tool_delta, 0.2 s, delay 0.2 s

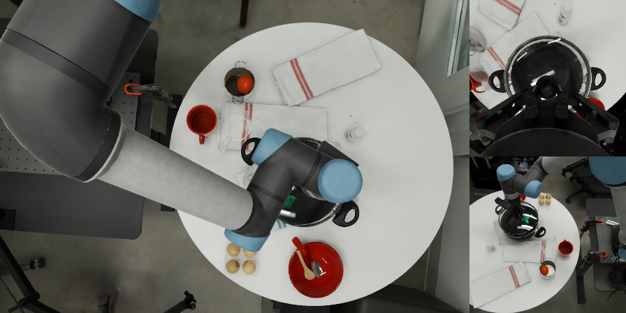R 183 869 3, 0 100 0, 81 0 -59, 42. Camera 1058, 0 100 8, 100 0 0

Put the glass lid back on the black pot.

R499497513507497500460
